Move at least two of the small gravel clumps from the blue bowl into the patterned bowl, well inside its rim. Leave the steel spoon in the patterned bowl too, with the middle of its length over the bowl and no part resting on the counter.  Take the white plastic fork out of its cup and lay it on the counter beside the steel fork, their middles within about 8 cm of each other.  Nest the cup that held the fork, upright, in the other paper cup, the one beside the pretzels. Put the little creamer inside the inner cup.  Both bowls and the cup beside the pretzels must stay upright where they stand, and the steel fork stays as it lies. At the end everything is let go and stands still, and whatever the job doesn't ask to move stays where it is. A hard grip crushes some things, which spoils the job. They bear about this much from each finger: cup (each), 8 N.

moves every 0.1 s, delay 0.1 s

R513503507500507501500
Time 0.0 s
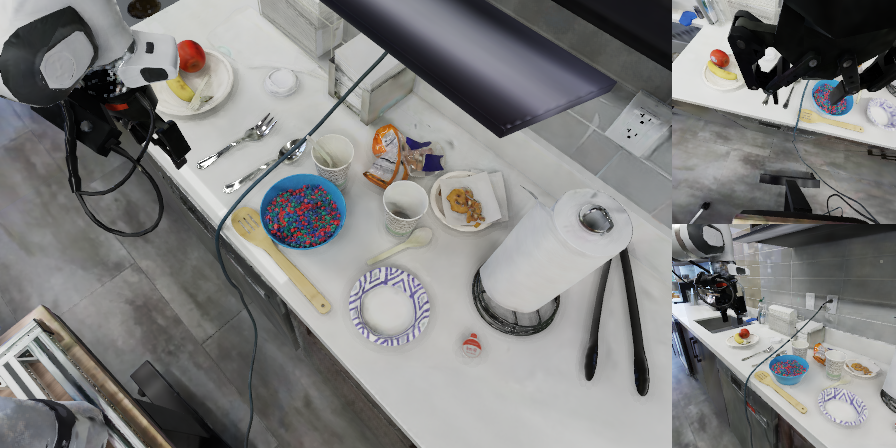C564 R429658358505600494418507557088e378561256

R526506513501514501500
R530506515501516501500
R538508520500519502500
R543508523500521502500
R538507522500519502500
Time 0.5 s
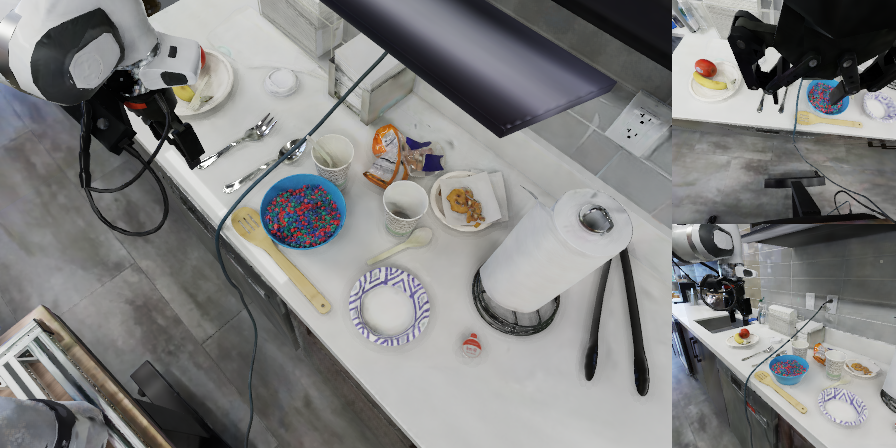C564 R436660361503600495427506568088e382561260

R540507523500520502500
R542508524500522502500
R536506521500519501500
R539506522500520501500
R542507523500522501500
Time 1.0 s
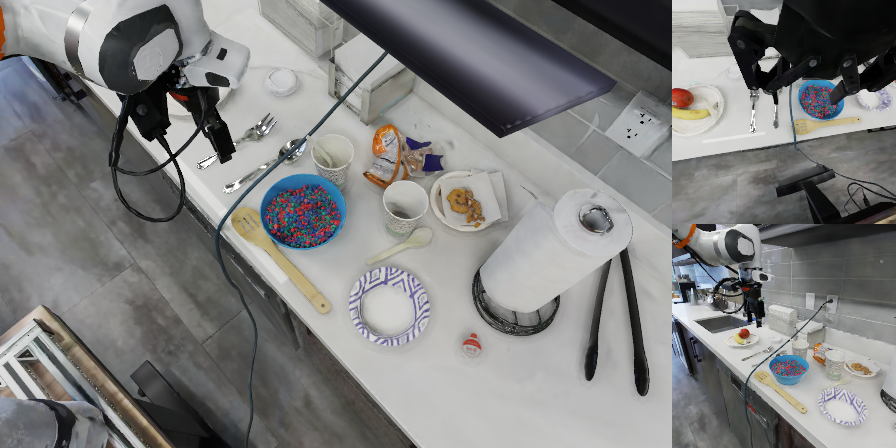C564 R449663368499600495445503584088e391564270

R537505520500519501500
R540507521500520502500
R542508522499522502500
R535506519499519502500
R537507520499520503500
